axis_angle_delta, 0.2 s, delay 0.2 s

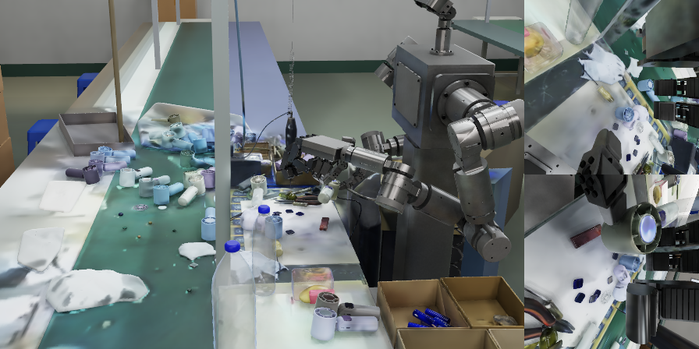R 277 -88 134, 37 41 -83, -86 -19 -48, 41, tips -59 -67 136, -73 -122 139, -42 -127 131, -6 -90 64. L 371 125 239, 5 -21 -98, 96 -26 10, 59, tips -57 77 133, -68 144 127, -46 169 130, -11 105 33. Camera 598 1772 865, -5 -94 -35, -100 6 0

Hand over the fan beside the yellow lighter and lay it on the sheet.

right position: 5.6 7.4 2.4; rotation: 0.38 -0.92 0.05 2.8; gripper: 0.0; thumb: 0.1 0.0 0.0; index: 0.0 0.0 0.0; middle: 0.0 0.0 0.0
left position: -0.1 -3.3 -1.1; rotation: -0.13 0.65 0.75 3.2; gripper: 6.1; thumb: 0.0 0.0 0.0; index: 0.0 0.0 0.0; middle: 0.0 0.0 0.0; ring: 0.0 0.0 0.0
